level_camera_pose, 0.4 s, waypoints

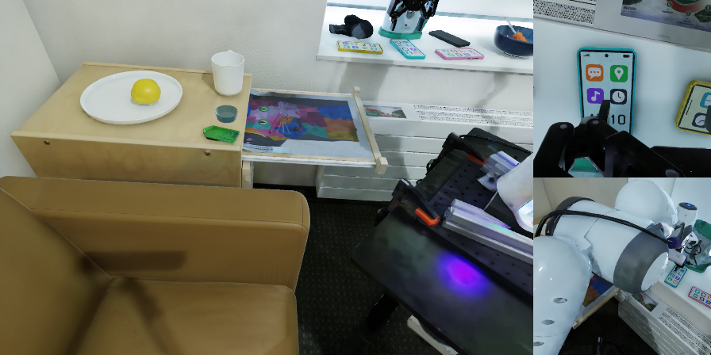R 485 370 1064, 2 100 0, -100 2 -9, 88. Camera 490, 4 72 69, 100 -6 0
R621593516502600500400502491088

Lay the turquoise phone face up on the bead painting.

R637596524501600498400500492088
